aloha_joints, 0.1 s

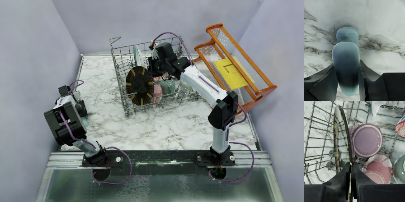R joints 39 112 112 -38 -5 18, 398 50 248, 54 56 -63, 50 -81 -30, 5. L joints 30 93 50 -32 2 6, 245 446 22, 24 10 -97, 39 -92 0, 29. Camera -166 47 948, 49 -1 -87, -1 -100 1
[0.521, 1.626, 0.878, -0.559, 0.042, 0.112, 0.32, 0.678, 1.959, 1.948, -0.663, -0.094, 0.309, 0.06]

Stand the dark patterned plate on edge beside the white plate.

[0.521, 1.626, 0.878, -0.559, 0.043, 0.112, 0.25, 0.677, 1.965, 1.963, -0.637, -0.108, 0.310, 0.00]
